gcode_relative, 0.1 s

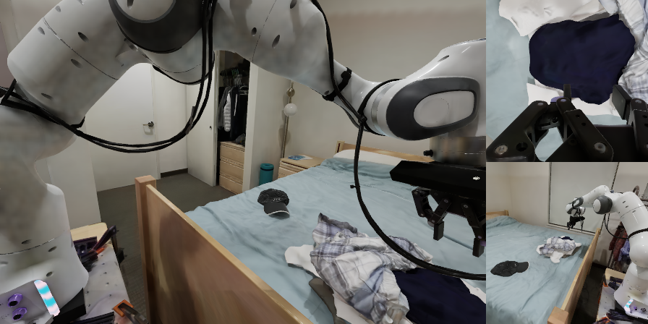R 613 -538 375, 21 -18 -96, 31 94 -10, 50. Camera 82 -503 594, 64 72 -26, 75 -65 6

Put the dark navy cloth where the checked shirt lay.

G91 G1 X2.3 Y-0.6 Z-11.0 A0.5 B-0.1 C-2.0 S50.3
